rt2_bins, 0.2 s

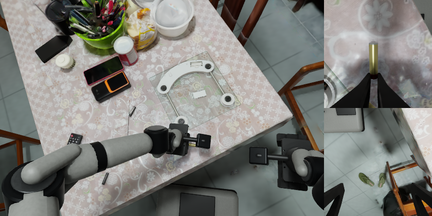R 310 -189 151, 2 -2 -100, 100 -2 2, 89. L 357 89 15, -1 -26 -97, -100 5 0, 9. Camera 240 70 809, 29 14 -95, 11 -99 -11

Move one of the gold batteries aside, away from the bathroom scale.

0 128 128 128 128 128 128 3 128 129 141 128 128 128 246
